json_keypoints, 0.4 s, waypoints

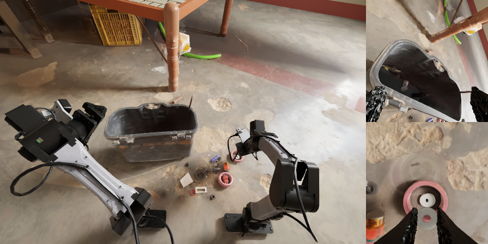R 330 -242 77, 31 9 -94, 32 -95 1, 24. L 236 361 427, 87 -9 -49, 34 -62 71, 94. Camera -101 56 850, 62 2 -78, 4 -100 1
{"right": {"points": [292.7, -253.2, 190.6, 323.3, -221.3, 76.9, 337.3, -262.6, 77.4]}, "left": {"points": [131.9, 371.0, 485.9, 255.2, 325.1, 467.4, 216.9, 396.2, 386.9]}}

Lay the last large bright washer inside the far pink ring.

{"right": {"points": [291.3, -252.9, 189.1, 323.0, -222.5, 75.9, 334.9, -257.3, 75.9]}, "left": {"points": [132.0, 371.5, 486.3, 254.9, 324.7, 467.5, 216.9, 396.1, 387.1]}}
